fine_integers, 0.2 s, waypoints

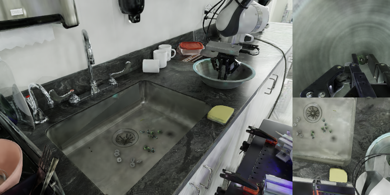R 372 -274 180, 1 0 -100, 99 -13 1, 21. Camera 193 590 572, 50 -69 -52, -82 -57 -3
37235,-27410,18039,23593,20648,73,2124

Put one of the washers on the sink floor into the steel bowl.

37076,-27375,18160,23620,20682,47,447
